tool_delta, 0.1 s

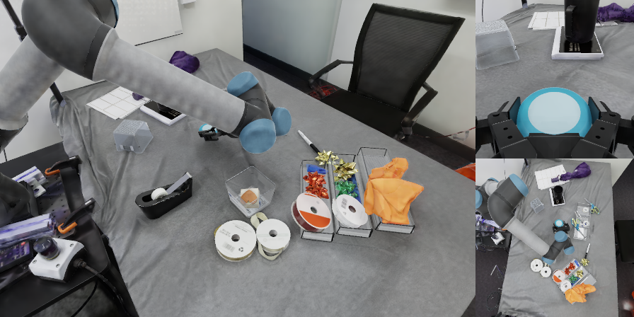R -117 533 734, -75 42 52, 58 3 81, 70. Camera 599, -3 68 74, 100 4 0

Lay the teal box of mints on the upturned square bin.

R517490508502502528460
